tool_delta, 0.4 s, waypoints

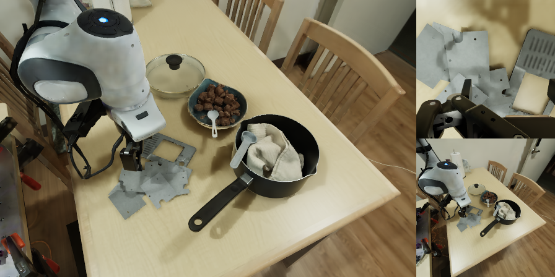R -138 527 360, -2 100 5, 13 -5 99, 87. Camera 586, 3 79 61, 100 -4 0

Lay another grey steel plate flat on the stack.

R455437515498499580501
